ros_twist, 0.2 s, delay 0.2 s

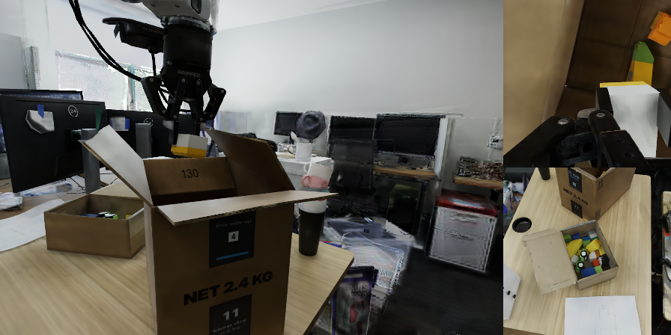R 429 -244 336, -4 2 -100, 96 -29 -5, 33. Camera 136 -593 382, 80 57 -20, 59 -81 5

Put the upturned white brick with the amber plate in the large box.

twist: {linear: {x: 0.008, y: -0.001, z: -0.137}, angular: {x: 0.12, y: -0.07, z: 0.06}}
gripper: {position: 0.000}
